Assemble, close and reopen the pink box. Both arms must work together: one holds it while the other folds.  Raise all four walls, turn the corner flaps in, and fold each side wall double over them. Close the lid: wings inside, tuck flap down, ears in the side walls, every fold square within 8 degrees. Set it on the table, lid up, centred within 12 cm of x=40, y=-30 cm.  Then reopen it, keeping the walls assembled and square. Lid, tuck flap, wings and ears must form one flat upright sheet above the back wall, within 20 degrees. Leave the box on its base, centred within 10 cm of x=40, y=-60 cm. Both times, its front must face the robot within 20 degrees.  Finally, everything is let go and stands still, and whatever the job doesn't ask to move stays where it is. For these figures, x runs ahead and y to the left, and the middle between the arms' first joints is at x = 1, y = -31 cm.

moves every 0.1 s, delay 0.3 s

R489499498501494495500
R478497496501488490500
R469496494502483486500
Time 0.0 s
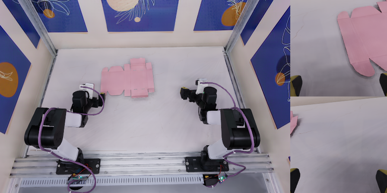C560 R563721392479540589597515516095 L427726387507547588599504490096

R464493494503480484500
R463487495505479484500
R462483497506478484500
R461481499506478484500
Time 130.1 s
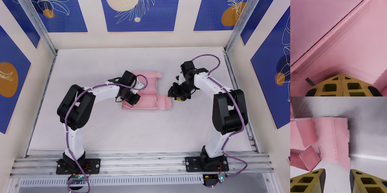C560 R536725375456590506589544489032 L487738380537591521573486433000

R494491507510496515500 L494508490495499503500
R495493505509497514500 L494508490495499503500
R498496503507498514500 L494508490495499503500
R500500501506499513500 L494508490495499503500
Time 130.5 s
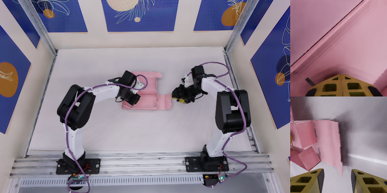C560 R539727376441580510580559490035 L487738380537591521573486433000

R499500502506498513500 L494508490495499503500
R498502501505498512500 L494508490495499503500
R497501501505498510500 L494508490495499503500
R495500500504498508500 L494508490495499503500
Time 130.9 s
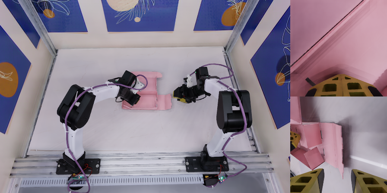C560 R540727377434574513574567493035 L487738380537591521573486433000

R494498499504498506500 L494508490495499503500
R495499499503498505500 L494508490495499503500
R495499499503498504500 L494508490495499503500
R496500499503499504500 L494508490495499503500
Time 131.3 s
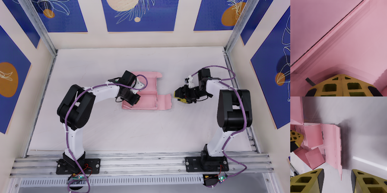C560 R541727377430570514570571494035 L487738380537591521573486433000

R496500499502499504500 L494508490495499503500
R498499500501499503500 L494508490495499503500
R499498502 L494508490495499503500
L494508490495499503500
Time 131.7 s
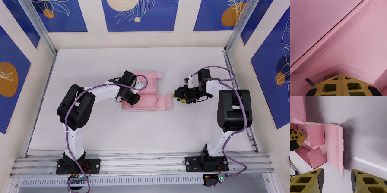C560 R540727377428568514568573496035 L487738380537591521573486433000

L494508490495499503500
L494508490495499503500
L494508490495499503500
R494494499501501492500 L494508490495499503500
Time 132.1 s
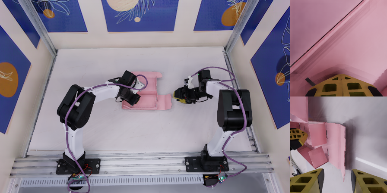C560 R540727377426566514567575497035 L487738380537591521573486433000

R488489498501500485500 L494508490495499503500
R484485498502501478500 L494508490495499503500
R483478499503502474500 L494508490495499503500
R488475501503504472500 L494508490495499503500
R493477499501506471500 L494508490495499503500
